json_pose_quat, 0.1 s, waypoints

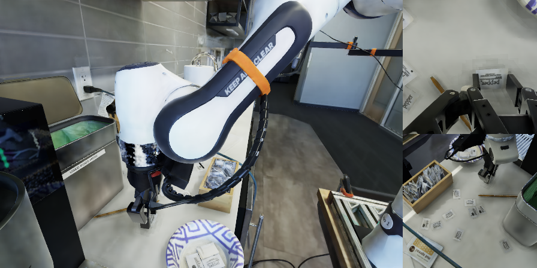R 590 177 26, 1 -1 -100, -20 98 -1, 38. Camera 377 469 400, 28 -87 -40, -94 -33 6
{"arm": {"position": [0.590, 0.177, 0.026], "rotation": [0.004, -0.102, 0.995, -0.005], "gripper": 0.038}}

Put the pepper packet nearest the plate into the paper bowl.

{"arm": {"position": [0.526, 0.194, 0.076], "rotation": [0.000, -0.138, 0.990, -0.004], "gripper": 0.000}}
